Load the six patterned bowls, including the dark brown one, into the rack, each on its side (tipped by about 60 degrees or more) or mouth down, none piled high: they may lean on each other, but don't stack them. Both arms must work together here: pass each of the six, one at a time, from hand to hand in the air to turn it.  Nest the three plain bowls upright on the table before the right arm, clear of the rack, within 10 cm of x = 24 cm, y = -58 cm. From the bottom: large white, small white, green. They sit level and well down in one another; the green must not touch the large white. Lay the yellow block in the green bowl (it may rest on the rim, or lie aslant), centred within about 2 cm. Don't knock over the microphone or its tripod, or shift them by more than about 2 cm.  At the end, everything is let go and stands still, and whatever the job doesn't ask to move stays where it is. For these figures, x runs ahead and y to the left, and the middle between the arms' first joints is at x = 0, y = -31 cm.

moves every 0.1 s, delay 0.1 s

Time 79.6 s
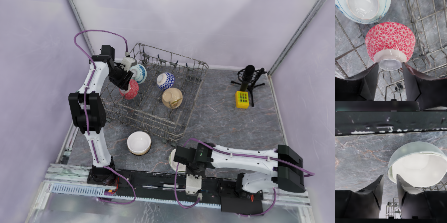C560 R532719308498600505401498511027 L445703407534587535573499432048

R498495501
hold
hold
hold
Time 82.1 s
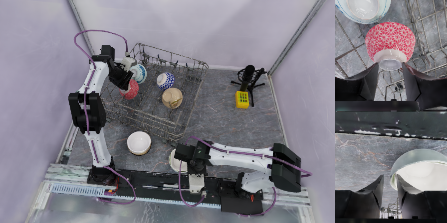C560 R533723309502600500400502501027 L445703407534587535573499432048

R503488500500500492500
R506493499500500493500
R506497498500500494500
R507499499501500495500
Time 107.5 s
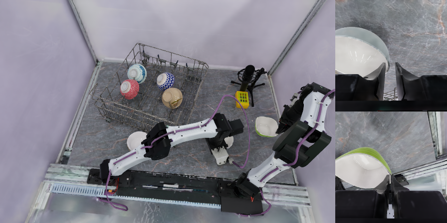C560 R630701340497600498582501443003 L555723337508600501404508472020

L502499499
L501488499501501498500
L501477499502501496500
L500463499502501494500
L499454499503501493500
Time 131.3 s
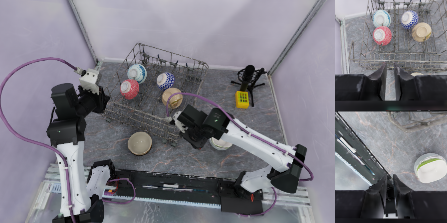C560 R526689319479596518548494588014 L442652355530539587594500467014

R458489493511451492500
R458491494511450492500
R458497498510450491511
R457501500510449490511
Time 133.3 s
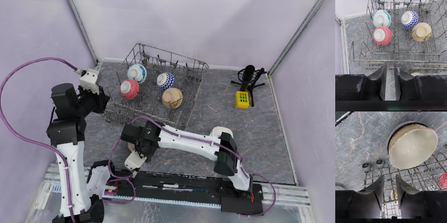C560 R483705323486598511415482550024 L442652355530539587594500467014

R499501496
R500500499
hold
hold
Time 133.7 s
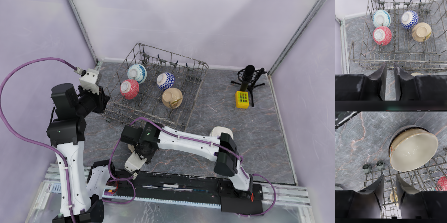C560 R483706322486599510414483549024 L442652355530539587594500467014

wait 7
R497508499498500500500
R493518498497500499500
R492526498497500499500
R492533500497500498500
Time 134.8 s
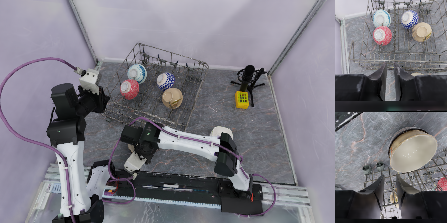C560 R482706322485598509414483549024 L442652355530539587594500467014

R494537501498500498500
R494537501
R495527501
R495519501
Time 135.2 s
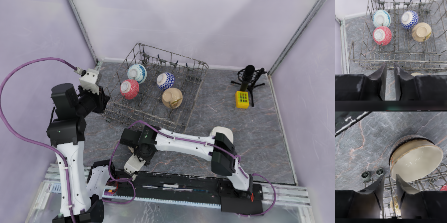C560 R481714321486599507414484549024 L442652355530539587594500467014

R496513501
R499512500
R500512500
R501512500
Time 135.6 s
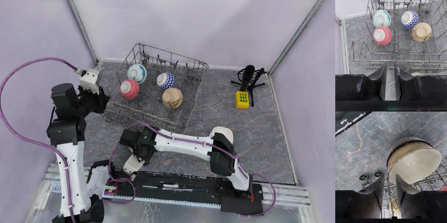C560 R479715322484599507414483549024 L442652355530539587594500467014

R501511500
R501509500
R501504500
hold
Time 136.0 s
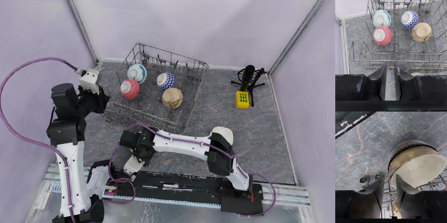C560 R480718322487599506414485549024 L442652355530539587594500467014

hold
hold
R500499500500500500476
R500499500500500500476
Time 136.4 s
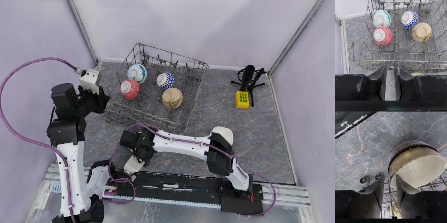C560 R480718321487599506414485549020 L442652355530539587594500467014

R500499500500500500486
hold
hold
hold
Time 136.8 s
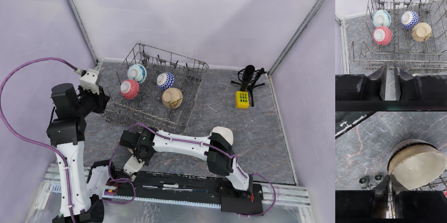C560 R479718322486599506414485549005 L442652355530539587594500467014

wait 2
R500488498
R499477497501501500496
R498458495
R496443494503502503496
R500432493502506508496
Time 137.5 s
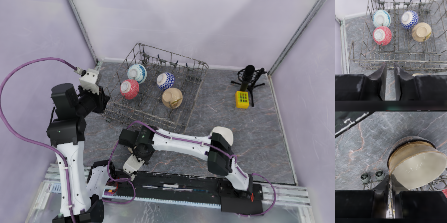C560 R479712321487599506414486549005 L442652355530539587594500467014

R508429492500510511496
R521426495495518518496
R527413499491526527496
R529399501489531537496
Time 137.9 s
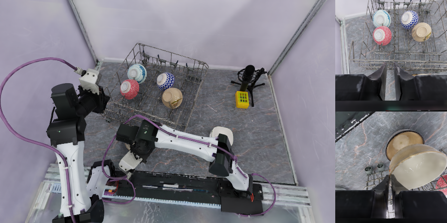C560 R480699319482598504419482556005 L442652355530539587594500467014

R529395507488535541496
R525404508487535543496 L508499498501506498540
R519414506486534543496 L517499495502512497540
R517428505485531543496 L534498491504523493540
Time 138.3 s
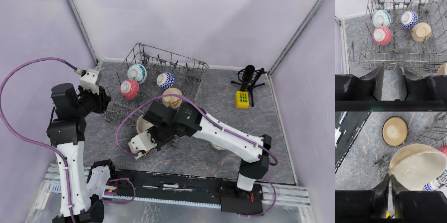C560 R493672320453588505449468580005 L443652355532538587594499466039

R516431506485530546496 L548498486506533491534
R517439508485527550496 L560498482507542489529
R517441509487525554496 L568497479509547488515
R516448510489521557496 L572494477510551487500
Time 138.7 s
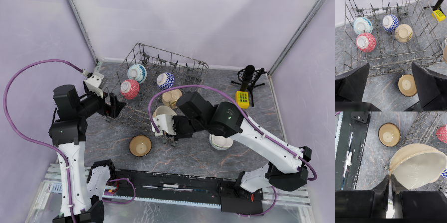C560 R505662320430571510487474596005 L454652352556531577582494443085

R515451511491517560496 L573493475510552486500
R512453511494514559496 L570491475511551486500
R511452511497511557496 L568492475510551486500
R505448508501507548496 L562493476509547486500
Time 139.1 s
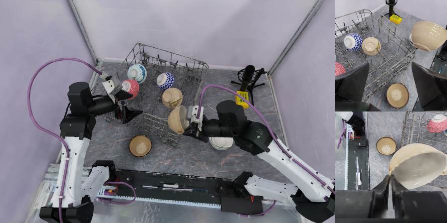C560 R517663322410537523523495597005 L478652346592515537538493408085

R503448507504504541496 L555491477508543487500
R497447504508500530496 L542492481506534489500
R496450502510499523496 L530491483506527491500
R496454501512498517496 L516494487503517494500
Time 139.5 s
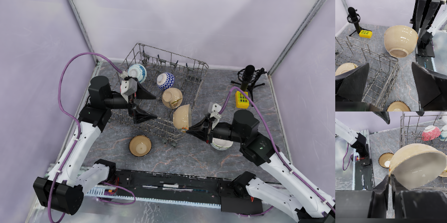C560 R519661324405518527529507596005 L493652343600505504505496400085

R497460501512499514496 L507495489502510496500
R499465502512500512496 L502498491500506498500
R499467503511500510496 L502502493497504500500
R500469503511500510496 L501505494496503501500
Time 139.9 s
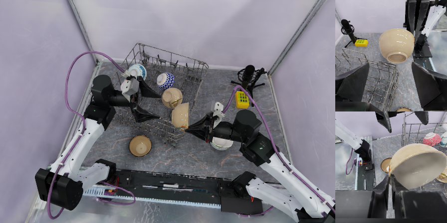C560 R518658324404512526527507596005 L495649342600500496496502400085

R499473503510500508496 L501506494495503501500
R499477503508501507496 L501506496495502501500
R499483502506500505496 L500506497496501501500
R499488501504500503496 L500504499
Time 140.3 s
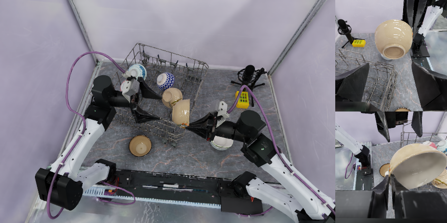C560 R518652324404504526526503596005 L495650340600500493493500400085

R499493501503500502496 L500502500
R500496501
R500498501
hold
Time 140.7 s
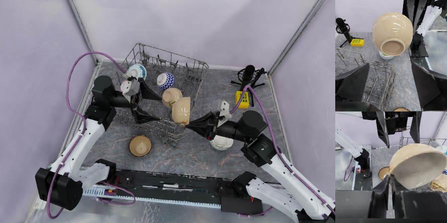C560 R518650324404501526526501597005 L495650340600500493493499400085

hold
hold
hold
L509500498500500499500
L517500496500500498500
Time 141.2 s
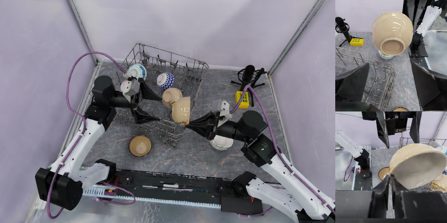C560 R518650324404501526526501597005 L496650340600500493493498400085

L524500495500500497500
L525497499501498496500
L520495505502496496500
L516494508502495496500
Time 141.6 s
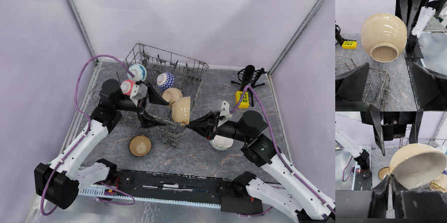C560 R518650324404501526526501596005 L502652335599499487487496401085

L513494509502495497500
L512494508502495498500
L509495507502496498500
L505494508502496498500
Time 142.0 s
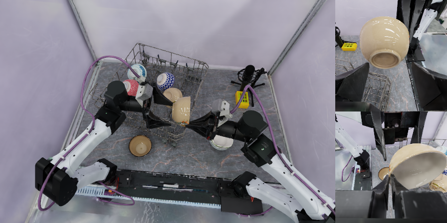C560 R518650324404501526526501596005 L507652335599498488488496401085

L502493508503496498500
L501492507503496498500
L501492507503497498500
L501492506503497498500
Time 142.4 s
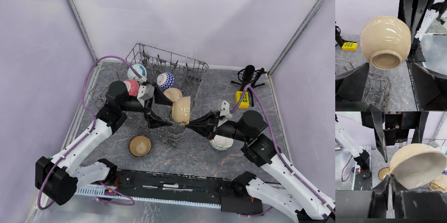C560 R518650324404501526526501596005 L507652336599498489489496401085

L500492505503498498500
L500492504503498498500
L500493502502499498500
L500494501
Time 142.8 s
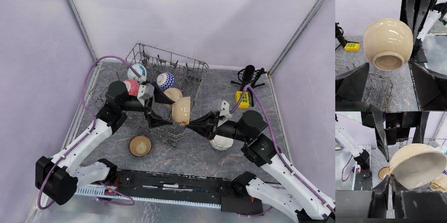C560 R518650324404502526526501596005 L507652337600498491491497400085

L500496500
L500497500
hold
hold
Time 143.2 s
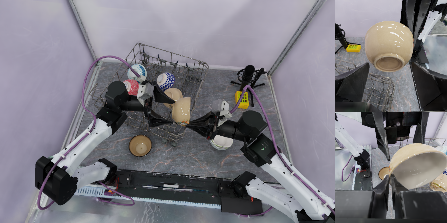C560 R518650324404502526526501596005 L507650337600497491491498400085

hold
hold
hold
L499501500500500501460
L499501500500500501460
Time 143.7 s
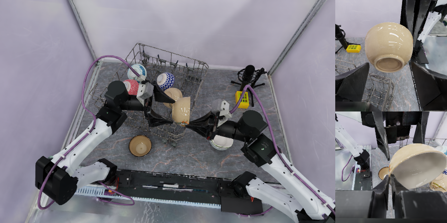C560 R518650324404502526526501596005 L507650337600496491491498400080

L499501500500500501460
L499502498500501500460
L500502498500501500460
L500502498500501500460
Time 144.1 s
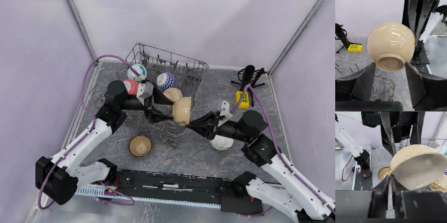C560 R518650324404502526526501597005 L507650338600496493493498400060

L500502498
L499502498
L499502498
L500502498
L500502498
L500502498
L499502498
L499502499
L499502499
L500502498
L500502498
L500501498
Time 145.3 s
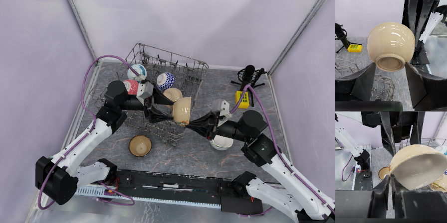C560 R518650324403502526526501597005 L507650338600496493493498400060

hold
hold
R500500500500500500522
R500500500500500500522
R500500500500500500519
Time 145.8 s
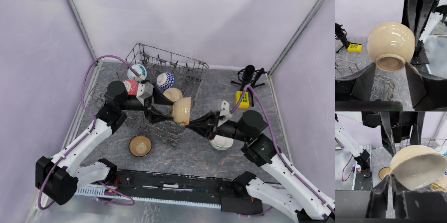C560 R518650324403501526526500597016 L507651337600497492491497400060

R500504499 L500496503
R500506499497501498500 L501494505502497499490
R500507499497500498500 L501494505502497499490
R501507499497501498500 L501494505502497499490
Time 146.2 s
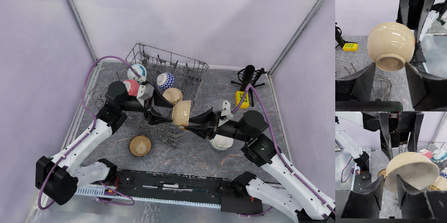C560 R518648324403499526526499597026 L507652336599497489489496401060

R501506500497501498500 L500494504502497499490
R500506499498500498500 L500494504502498499490
R510505497 L490494504501497500490
R520504494500500498500 L480494504
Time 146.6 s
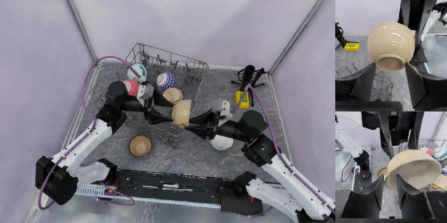C560 R518650324404501527527500596026 L507652337600498491491497401060

R513513492504494491500 L463491504500490505490
R501525490509488483500 L450490504499484510490
R480541490512481472500 L439488500496476517490
R468553493515478465500 L433491499492472521490
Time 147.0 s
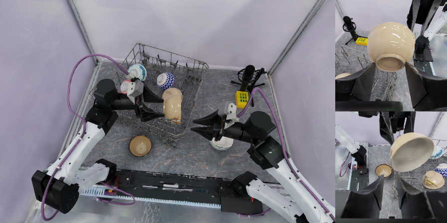C560 R522650323404506526526492596026 L496648341600502506506499400060

R462560491517475461500 L430502502487467525490
R465561494520476461500 L428515505481465526490
R469558497523477461500 L432521515477464527490
R472556497524478462500 L437524525474464525490
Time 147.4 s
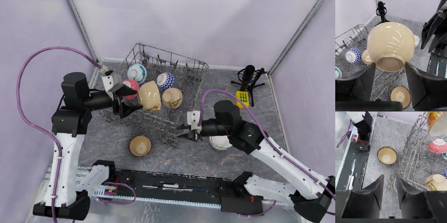C560 R509666322408539505495476597026 L474638343588520543543505410060

R473552498524477462500 L451527542472467523490
R474553499524477462500 L459526556472468520490
R474554501523477461500 L467523568474468518490
R476554500523477461500 L473518574476468516490
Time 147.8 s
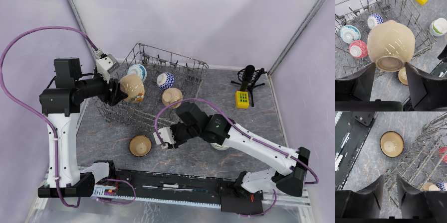C560 R495683321431573498458463583026 L458642360559554561572499431060

R477553500523477461500 L475526571474469517490
R478552500522477461500 L475532563473469517490
R482552501520479463500 L477554539469475518490
R487554502519481466500 L480573516464481517490
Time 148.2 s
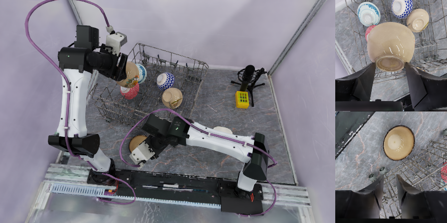C560 R484697320457590502432466565026 L452649383534573559586501449060

R498546501514487474500 L484579495464486515490
R505537501509491482500 L487572487467490513490
R508519501505495490500 L491557487474493510490
R506507501503497495500 L494546489478494507490
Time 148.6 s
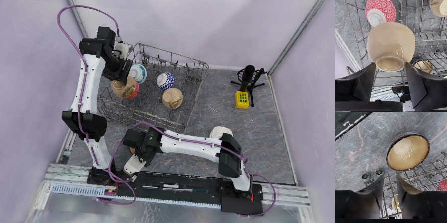C560 R480710321479597510417477551026 L447669386514592536591501460060

R505506498501498496500 L497530491485495504490
R505507497500499496500 L500519490490496502490
R505507496499499496500 L501513489492497500490
R505507495499499496500 L502510489493497500490
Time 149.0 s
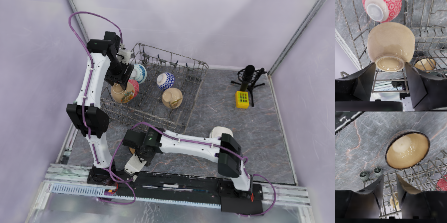C560 R481710322480597512416476550026 L446677386508596527592503462060

R505507495499499496500 L502508490494497499490
R504506496499499497500 L502508490494497499490
R503505497 L502507491494498499490
R503504498 L502504492496499499490
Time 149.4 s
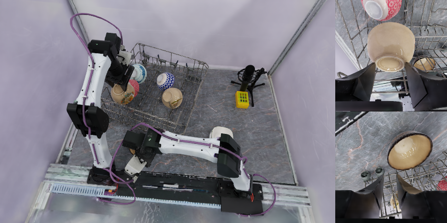C560 R481711321482598512416478549026 L446678385508597524593502463060

R502503499 L502502495
R502503499 L502502497
L502500498
L502499499
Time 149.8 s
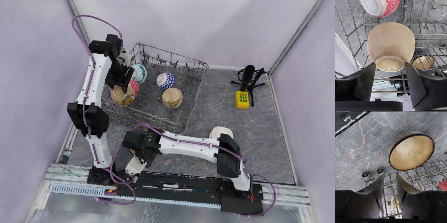C560 R482712321483598511415479549026 L446679383507597521593501464060

L502498500
L501499500
hold
hold
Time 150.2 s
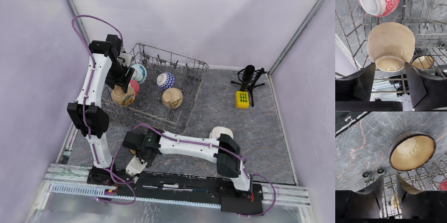C560 R482712321483598511415480549026 L446679383508597521593500464060

hold
hold
hold
R497507500500500502500 L499506498500499502490
R495515499501500503500 L499513495500499505490
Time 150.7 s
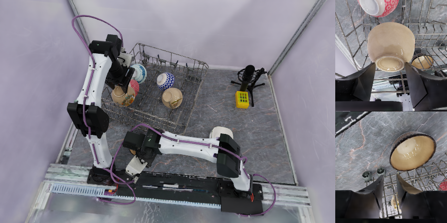C560 R482713321483598511415480549026 L447679383508597521593500464060

R492521500501500504500 L497521492499499505490
R488519501502500505500 L496523493500499506490
R484516504502500506500 L493524496501498505490
R484517505502500506500 L492525498501498505490
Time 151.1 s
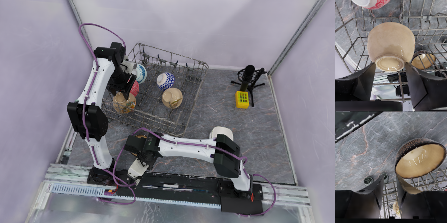C560 R483719320484598511415481549026 L447688378506599514593499463060

R486518505501500504500 L493524501502498505490
R488518505501500504500 L494522504502498504490
R489510505501500504500 L495518506503498504490
R492504504501500503500 L496515506503499503490
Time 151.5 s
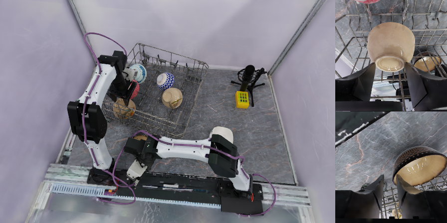C560 R481725320482598511415479548026 L446697376504599510593500463060

R493499504501501503500 L496508506503499503490
R494498504 L496502505503499503490
R494499504 L496498505503499503490
R494499504 L496498503503499503490
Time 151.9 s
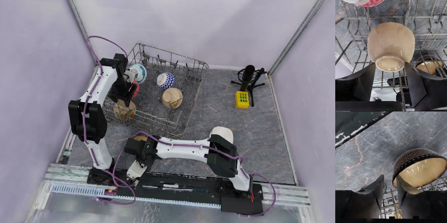C560 R480726320482598511415478548026 L446700377504599511593500463060

R495499503 L495498502502499503490
R496498503 L495498502502499503490
R497497503 L496498501501499503490
R498497502 L497498500
